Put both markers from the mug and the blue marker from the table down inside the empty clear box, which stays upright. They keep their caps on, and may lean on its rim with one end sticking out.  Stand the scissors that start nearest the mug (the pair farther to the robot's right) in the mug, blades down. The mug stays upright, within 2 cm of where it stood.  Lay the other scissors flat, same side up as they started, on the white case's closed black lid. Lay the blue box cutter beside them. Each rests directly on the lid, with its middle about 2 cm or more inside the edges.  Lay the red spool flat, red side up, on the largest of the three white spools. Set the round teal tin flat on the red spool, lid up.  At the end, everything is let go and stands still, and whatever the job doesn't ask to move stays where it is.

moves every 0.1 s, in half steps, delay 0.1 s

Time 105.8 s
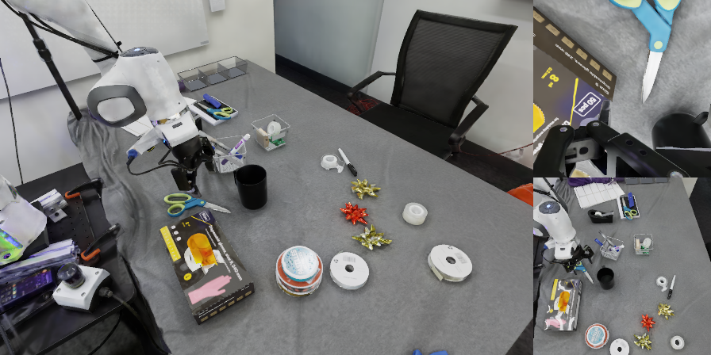C542 R452635391521598493529501596088e371484389

R449566519500518496500
R458556509498514498500
R468552497498510500500
R478546493498508500500
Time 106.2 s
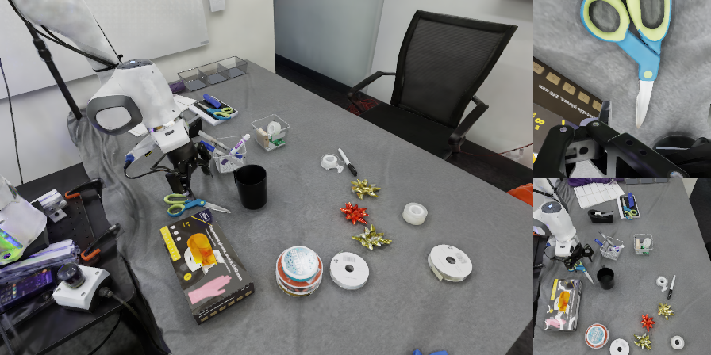C542 R447642395523597491535500594088e373488395

R484542494500506500500
R488532496
R490530498
R492526500
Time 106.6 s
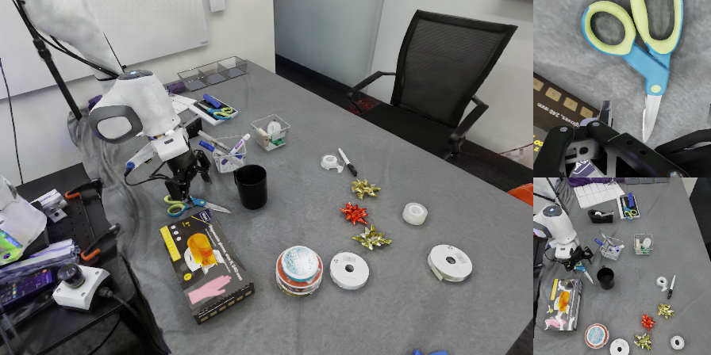C542 R446647394523597490537501593088e377491397

R492526502
R492526502
R490526502
R490524502
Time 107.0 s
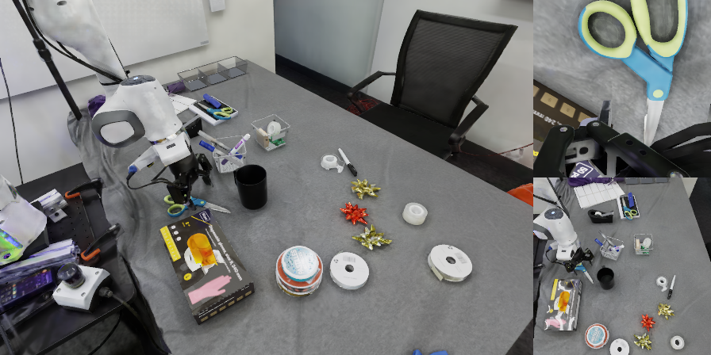C542 R446650394523597490537501593088e380493397

R490518502
R488512502
R488508504
R488506504
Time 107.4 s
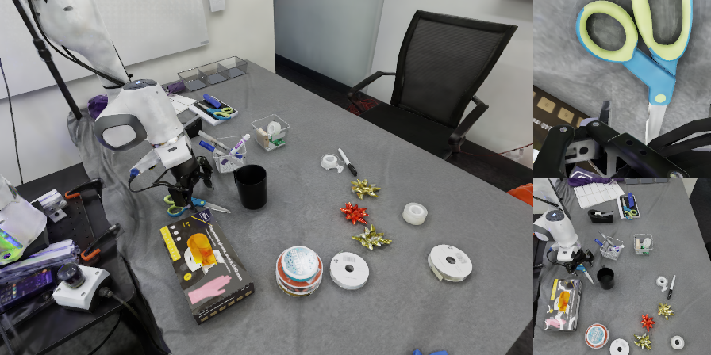C542 R446652394523597490537501593088e382495397

R488504504
R490502500
R492500498
R494500496
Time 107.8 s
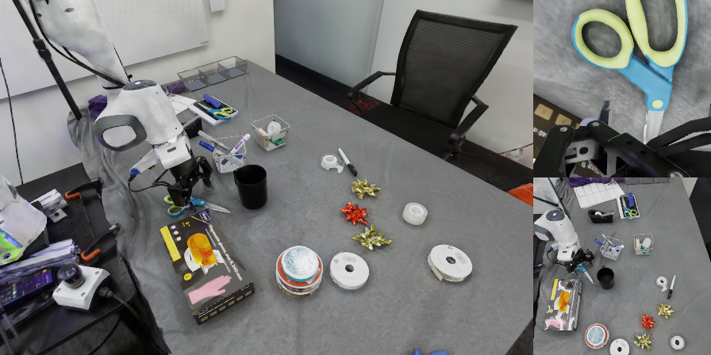C542 R446653395523597490538500592088e382495398

R494498496
R496498498
hold
hold
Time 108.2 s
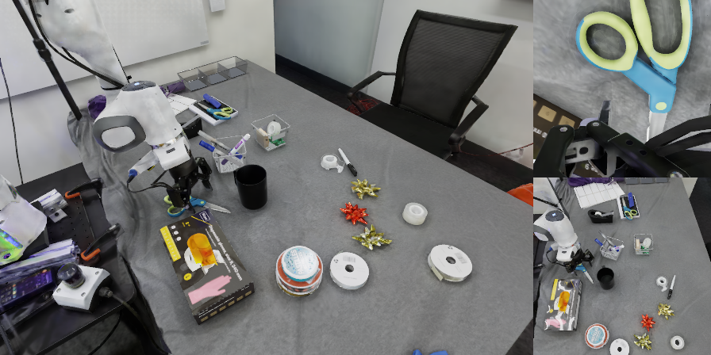C542 R445653394522597490538501592088e382495398

hold
hold
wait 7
R500498500500500500460
R498498500500500500460
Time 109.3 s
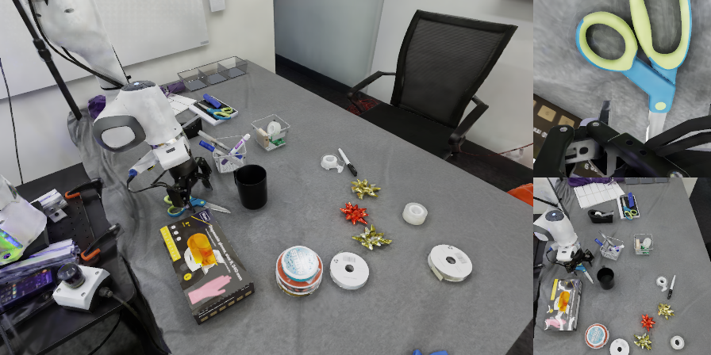C542 R445653394523597490538500593087e382495397

R498498500500500502460
R498498500500500502460
R498498500500500502460
R498500498500500502460
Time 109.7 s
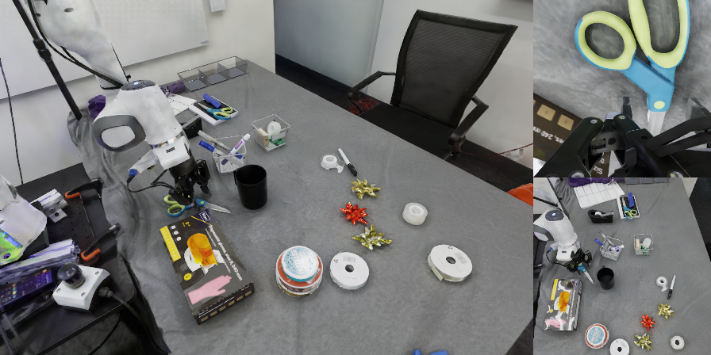C542 R445653394523597491538500592051e382495397

R498500498500500502460
R498500498500500502463
R498500498500500502473
R498500498500500502479
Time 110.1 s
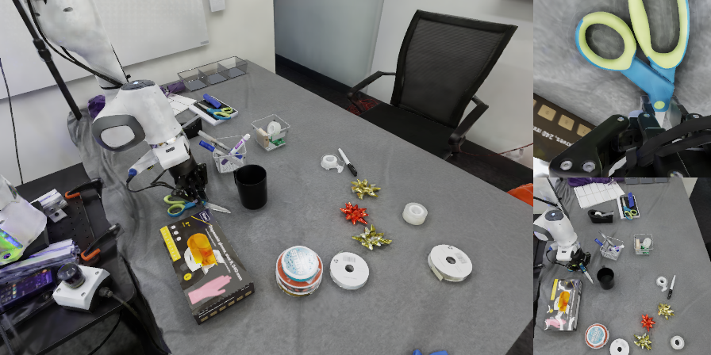C542 R445653394523597491538500592022e382495397

R500500498500500500479
R500500500500500500479
R500476500502500502490
R500454500502502504490
